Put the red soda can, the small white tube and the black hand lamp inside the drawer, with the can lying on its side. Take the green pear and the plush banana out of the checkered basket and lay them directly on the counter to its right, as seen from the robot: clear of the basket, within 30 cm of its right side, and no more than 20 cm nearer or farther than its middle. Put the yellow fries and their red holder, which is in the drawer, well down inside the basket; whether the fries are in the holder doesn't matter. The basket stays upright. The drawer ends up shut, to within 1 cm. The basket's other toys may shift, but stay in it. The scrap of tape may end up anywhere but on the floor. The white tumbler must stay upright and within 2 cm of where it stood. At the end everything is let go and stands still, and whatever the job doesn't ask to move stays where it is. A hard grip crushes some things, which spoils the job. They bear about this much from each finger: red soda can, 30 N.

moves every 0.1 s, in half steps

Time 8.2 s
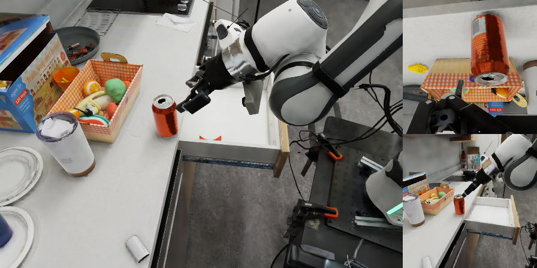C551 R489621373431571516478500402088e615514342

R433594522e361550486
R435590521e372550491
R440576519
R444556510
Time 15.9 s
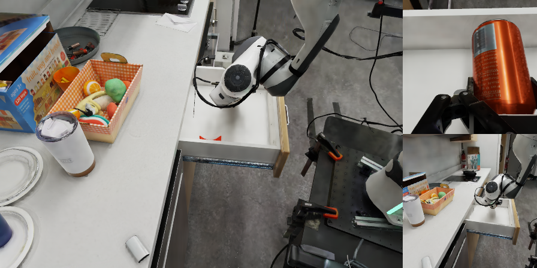C551 R535678446510571570599498488066e590536375

R484594513506494500500
R482574508505496504500
R482558508504498506500
R483536506501498507500
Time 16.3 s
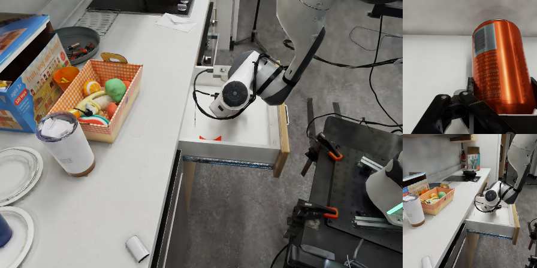C551 R534688446511570571599496489066e585544378

R484520507501500507500
R485510505501500507513
R488508504501500507513
R490508503501500507511
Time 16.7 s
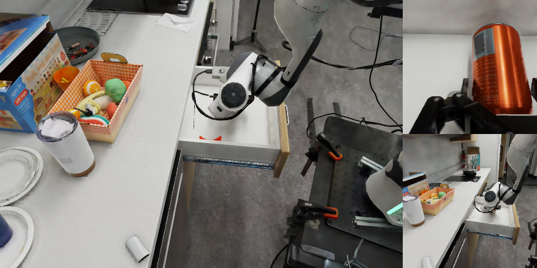C551 R533689447510570571599496489078e584545379

R491510501501500507500
R494510500501498507500
R494508500
R496504498
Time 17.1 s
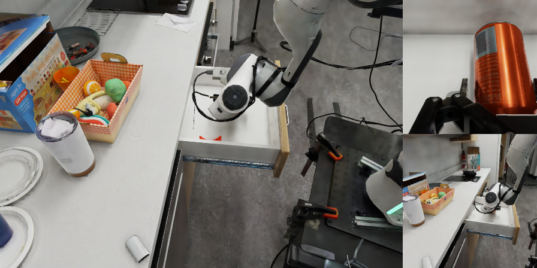C551 R533690447508569572599499490080e584546379

hold
hold
hold
hold
hold
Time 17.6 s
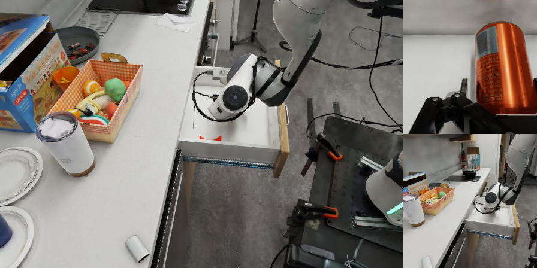C551 R532691447508569572599499490079e584546379

R499470497
R501438498
R494392493497506503500
R492354484494510504500
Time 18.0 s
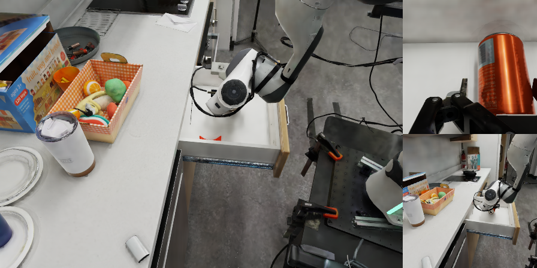C551 R529684449507569572599502489079e586542377

R468342457483528515500
R445346432475542524500
R424362415469552533500
R413378411466558536500
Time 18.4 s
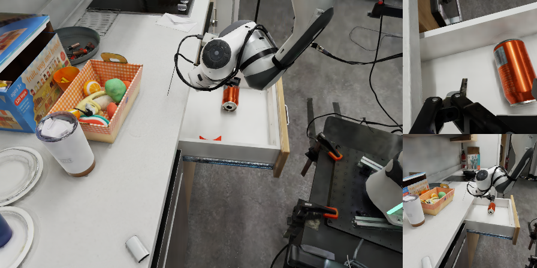C551 R517662440508578562593516467079e592532370

R404392418465562538500
R398402422463564537500
R392412426463564537500
R385418427463566537500
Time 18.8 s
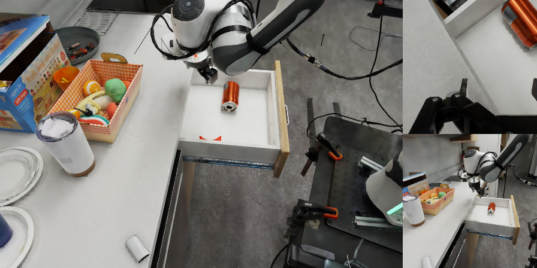C551 R498645429505589545572528437079e594529367

R377424426463568537500
R369430425461568538500
R363438423459568537500
R357442422459566537500
